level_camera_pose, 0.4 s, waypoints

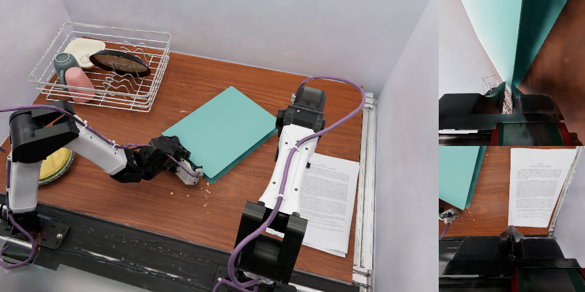R 171 771 477, 10 93 35, 96 0 -26, 0. L -136 916 660, 45 51 73, -33 86 -40, 12. Camera 945, 0 82 58, 100 0 0
R543693369510593535596500474000 L466729415545551573467586460012

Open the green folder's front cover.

L464727402538551577475586455000
